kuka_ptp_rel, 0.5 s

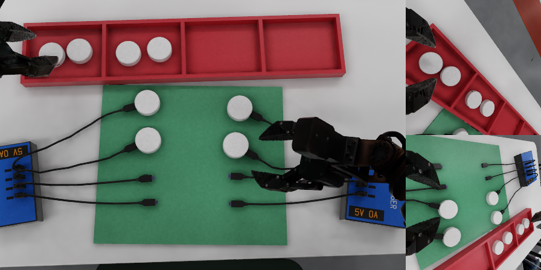R joints -44 -56 64 -107 -34 32 34, 433 -101 64, 17 64 -75, 97 -24 0, 58. L joints -58 38 -53 -53 22 35 -46, 639 305 53, 40 -40 -83, -70 -72 0, 60. Camera 298 4 842, 21 -1 -98, 1 -100 1

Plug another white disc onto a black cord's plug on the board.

R: PTP_REL {A1 -0.02, A2 0.01, A3 -0.03, A4 0.03, A5 0.02, A6 0.00, A7 0.05}
R: GRIP(59.1)
L: PTP_REL {A1 0.38, A2 -1.44, A3 -0.25, A4 3.31, A5 -0.54, A6 -2.62, A7 0.17}
L: GRIP(60.4)
